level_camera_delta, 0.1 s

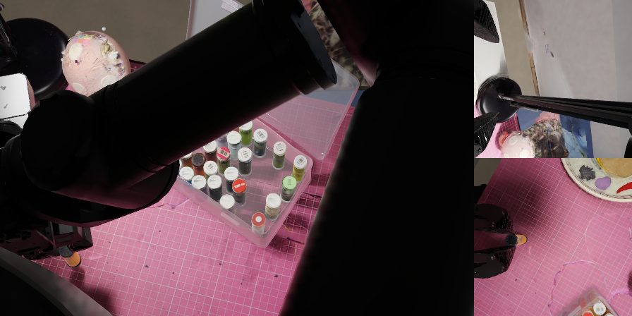R -217 774 209, -6 100 6, 97 4 24, 16. L -450 631 444, 38 59 71, 88 0 -47, 92. Camera 865, -1 92 39, 100 1 0

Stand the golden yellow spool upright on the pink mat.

R512511479501500497493
